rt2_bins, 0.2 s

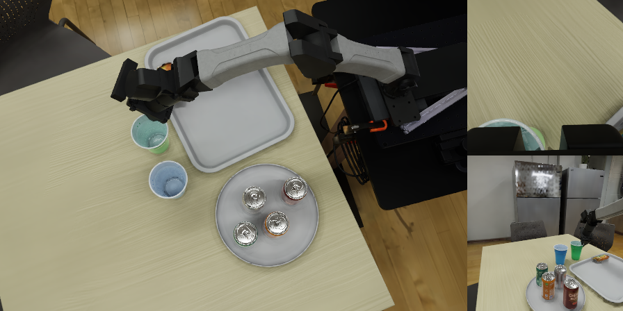R 601 -80 108, 57 -20 -80, -46 -88 -11, 6. Camera 490 322 1104, -6 -25 -97, -97 25 -1

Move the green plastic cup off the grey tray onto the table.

0 128 127 127 128 127 127 237
